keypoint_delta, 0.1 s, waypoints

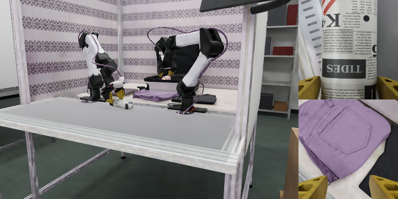R 96 148 1479, -11 78 62, 97 -4 22, 45. L -185 276 1339, 37 89 -26, -68 6 -73, 60. Camera 312, 0 20 98, 100 0 0

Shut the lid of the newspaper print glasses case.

R522487525504490517516494504 L495466501505499503497500494
